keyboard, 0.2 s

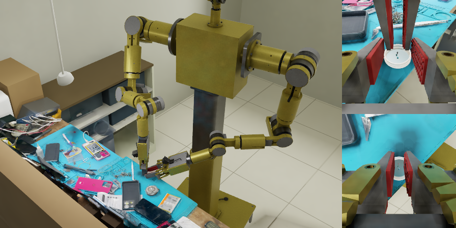R -121 1252 1361, 0 100 2, 7 -2 100, 11. L -102 1260 1360, -90 43 5, 6 0 100, 32. Base. Camera 1283, 0 56 83, 100 0 0

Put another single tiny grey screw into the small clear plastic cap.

R> r3 w1 L> r1 w1 x2
